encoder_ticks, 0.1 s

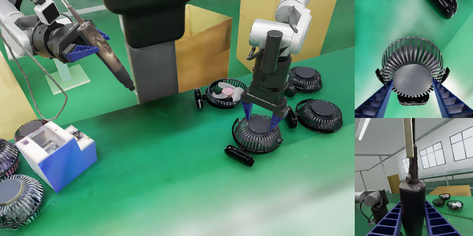R joints 35 -64 -6 -138 -34 -29 -59, 339 -204 409, 77 56 30, 63 -74 -23, 37. L joints -67 54 -67 -86 78 74 -78, 415 194 82, 0 0 -100, 86 50 0, 74. Camera 933 -214 700, -70 20 -68, 33 94 -6
2448,1319,1985,476,1664,1716,1379,37,1285,2660,1287,1075,2931,2894,1158,74

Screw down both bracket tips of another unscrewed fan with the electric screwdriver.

2448,1319,1985,476,1664,1716,1379,0,1298,2657,1281,1081,2923,2879,1163,33
